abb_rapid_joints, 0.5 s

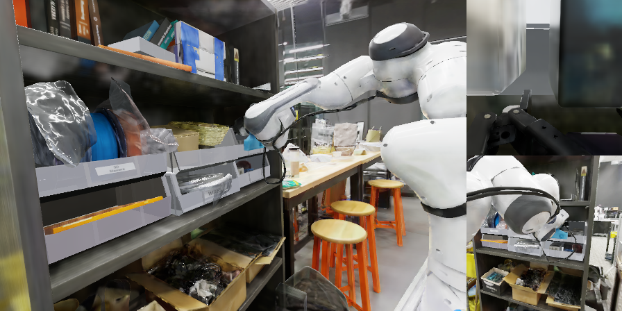R joints 108 -47 -104 -121 -10 204 -37, 763 -41 607, 93 28 -24, -28 96 2, 88. Camera -25 541 624, 76 -64 -11, -65 -76 -5
MoveAbsJ [107.9,-47.3,-104.3,-121.4,-10.5,204.1,-37.4], vmax, fine, tool0;
g_MoveTo 87.8;

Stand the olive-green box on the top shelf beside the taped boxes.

MoveAbsJ [110.1,-44.6,-106.6,-120.4,-7.3,203.7,-36.9], vmax, fine, tool0;
g_MoveTo 87.4;
